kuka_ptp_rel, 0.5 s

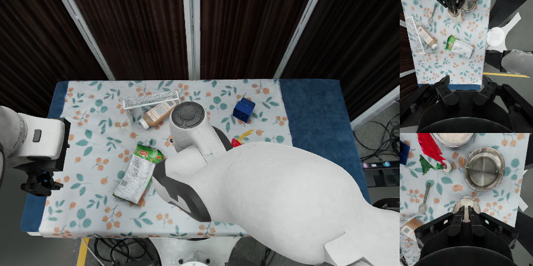R joints 16 9 10 -144 -3 153 80, 414 -34 93, 0 0 -100, -100 8 0, 12. L joints 1 -42 0 -153 0 113 45, 335 255 326, 3 -1 -100, -100 -2 -3, 85. Camera 179 -55 880, 39 0 -92, -1 -100 0

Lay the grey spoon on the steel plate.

R: PTP_REL {A1 0.04, A2 -3.62, A3 0.19, A4 0.10, A5 1.50, A6 -3.60, A7 -1.06}
R: GRIP(11.6)
